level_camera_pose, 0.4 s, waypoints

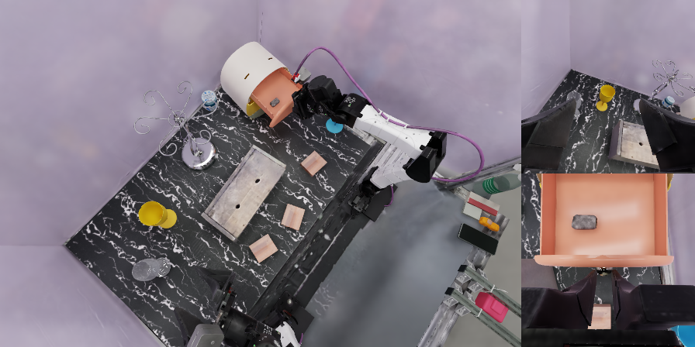R 143 836 496, -52 64 56, 74 0 68, 22. L -138 576 -82, -90 -2 43, 42 -26 87, 91. Camera 1056, 1 96 28, 100 -1 0
R536709374448564556574500568022 L466644230410498543542474587091

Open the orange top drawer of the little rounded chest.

R535709375448564557574500567000
